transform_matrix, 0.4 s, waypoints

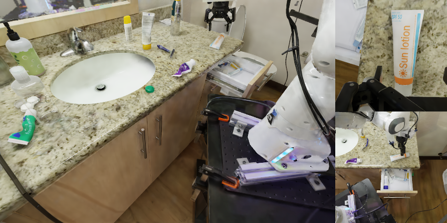R 596 171 60, -7 -17 -98, 34 92 -19, 84. Camera -341 296 368, 69 8 -72, 17 -98 5
matrix: -0.939 0.336 -0.071 0.596 0.343 0.923 -0.172 0.171 0.007 -0.186 -0.983 0.060; gripper: 0.084

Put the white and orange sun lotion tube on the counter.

matrix: -0.942 0.328 -0.074 0.588 0.336 0.922 -0.193 0.165 0.005 -0.206 -0.978 0.129
